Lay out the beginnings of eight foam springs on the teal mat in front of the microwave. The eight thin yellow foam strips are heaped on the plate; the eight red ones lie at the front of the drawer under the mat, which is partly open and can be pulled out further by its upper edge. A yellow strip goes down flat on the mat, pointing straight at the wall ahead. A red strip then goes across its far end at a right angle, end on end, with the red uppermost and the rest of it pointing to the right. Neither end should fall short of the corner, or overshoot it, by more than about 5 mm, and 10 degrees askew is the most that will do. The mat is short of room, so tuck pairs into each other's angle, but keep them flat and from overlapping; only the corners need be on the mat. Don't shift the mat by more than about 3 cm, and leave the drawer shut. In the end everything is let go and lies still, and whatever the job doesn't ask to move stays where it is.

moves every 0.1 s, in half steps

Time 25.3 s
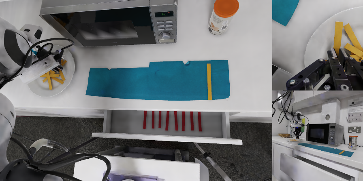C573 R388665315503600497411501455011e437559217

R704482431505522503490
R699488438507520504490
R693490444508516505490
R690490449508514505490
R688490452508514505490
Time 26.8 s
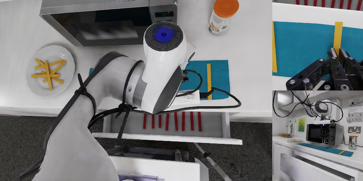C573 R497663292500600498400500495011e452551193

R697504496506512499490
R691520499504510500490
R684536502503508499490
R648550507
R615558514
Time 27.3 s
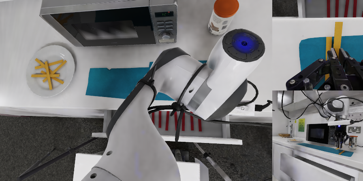C573 R533667286501600497400501506011e462555202

R569552523506498502490
R539542528508496503490
R520522527509496501490
R513506525509496501490
R509496523509496501490
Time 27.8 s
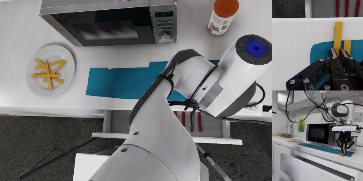C573 R539675286500600496400501506011e467558208

R509492523509496501490
R509492520509496501490
R509494520509496501490
R506496516507496500490
R505500510
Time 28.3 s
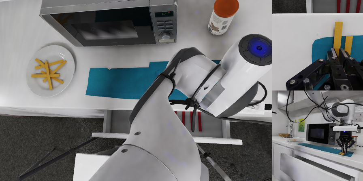C573 R540674288500600499400500505011e467558208

R503502507
R500502504
hold
hold
hold
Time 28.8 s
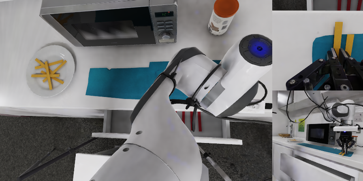C573 R540674289500600500400500504011e467558209

hold
hold
R501500498500500500514
R501500498500500500512
R501500498500500500512
R500500500500500500505
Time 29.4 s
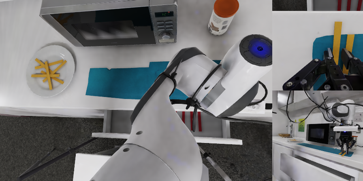C573 R540674289500600500400500504024e467558209

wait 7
R493484500
R487468501
R449448505499496502500
R409428505499492502500
R355430507496490502500
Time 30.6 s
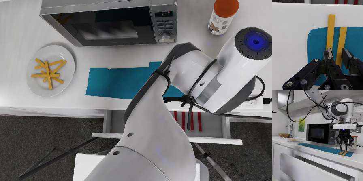C573 R535669293500600502400500501024e465557207

R319440504497492501500
R297460498496492500500
R291478489494494498500
R297488483494494498500
R303492480493494496500
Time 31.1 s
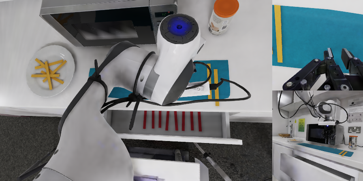C573 R499663300498600502400498492024e454552198

R309494482496494495500
R312494486496494495500
R314494490498494496500
R316494493498494496500
R317496496499494497500
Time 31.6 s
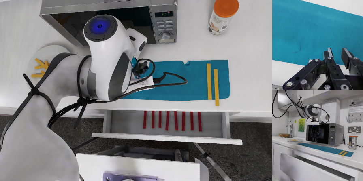C573 R466663302499600500401499484024e447551193

R319496497499494497500
R319496500499494497500
R320496503499496497500
R319494512499496497500
R319496519498496499500
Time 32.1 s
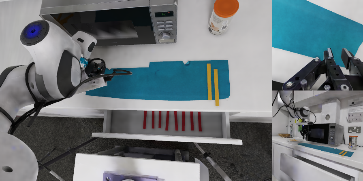C573 R426662304499600501403500475024e442552194

R320500524498494499500
R322504528497494498500
R324508529495496497500
R325510532496496495500
R335518531495496492500
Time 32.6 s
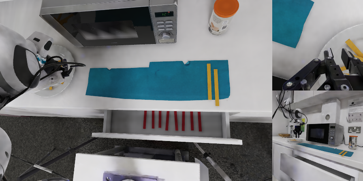C573 R393661308496600502405497469024e439554203

R343524530495496492500
R376534527494500491500
R407540523494502491500
R449542520495504490500
R479538515497504491500
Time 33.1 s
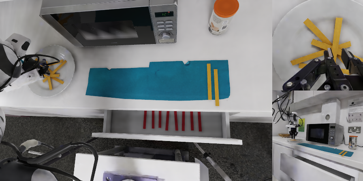C573 R367666312496600501406496465024e434560218

R499524509498506489500
R507510504499506490500
R509502501502504489500
R510498499502504489500
R511498498502504489500
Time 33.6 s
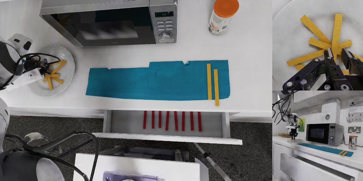C573 R366670313496600500406496466024e433562221

R511498498502504489500
R509500497501504491500
R508500495499502494500
R507498497
R507498500
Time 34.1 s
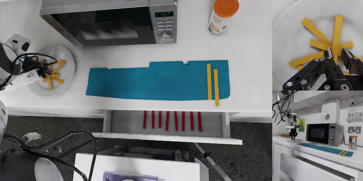C573 R366669312500600500405500467024e433562221

R506500502
R502500501
hold
hold
hold
hold
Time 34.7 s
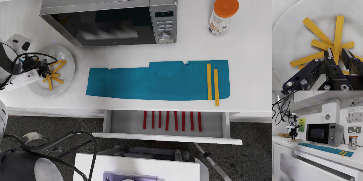C573 R367669313500600500405500468024e433562221

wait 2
R498504499
R498510499
R498514499
R498520499
R498524499
R498526499
R497526501
R497526501
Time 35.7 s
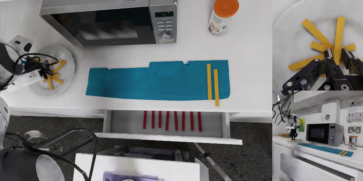C573 R367672312501600498406500467024e432563222

R496526502
R496530502
R496536502
R500500500500500500500
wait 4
R500502500500500500476
R500502500500500500476
R501502498500500500479
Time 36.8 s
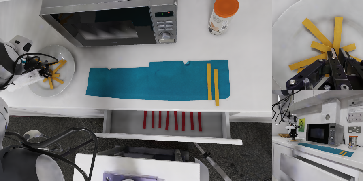C573 R367672312501600499406500467012e432563222

R501502498500500500488
R501502498500500500489
R501502498500500500489
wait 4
R501486498
R501470498
R530454493500502500490
R559440490500504500490
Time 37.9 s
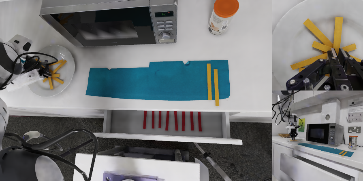C573 R368670312502600499405501467011e433562221

R609442482502508501490
R650450471501510503490
R681466459500510504490
R693476451500510504490
R693482448502508504490
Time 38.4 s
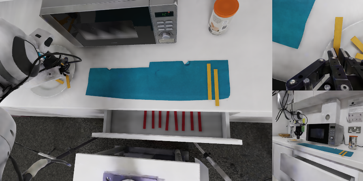C573 R397664310503600497403502475011e439556209

R686486448504508505490
R681490452507508507490
R676490456507510507490
R676492459510510507490
R674492462510510507490
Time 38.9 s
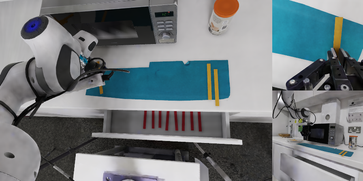C573 R434664303503600495402502483011e443552196

R673492464510510507490
R672492466510508507490
R672492470510508507490
R670494472508508505490
R672494473508508505490
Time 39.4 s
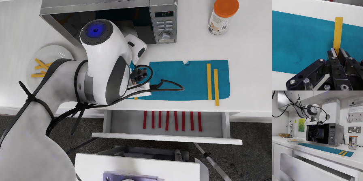C573 R469663296501600496400501491011e447551191

R674494477509508504490
R678494479509508501490
R680496483507508500490
R684498488507508500490
R690500494506506499490
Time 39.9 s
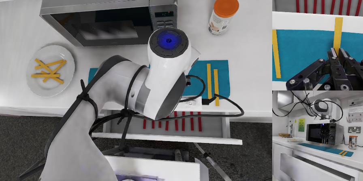C573 R499663289499600498400499499011e451551191

R693506496504506498490
R696510498504504498490
R685526500504504498490
R674540503
R638552511
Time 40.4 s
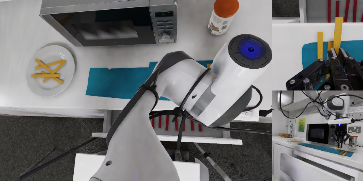C573 R532665283500600498400500505011e461554200

R605558518
R566550526506498502490
R540540530507498500490
R524522530507498500490
R516508527509498501490
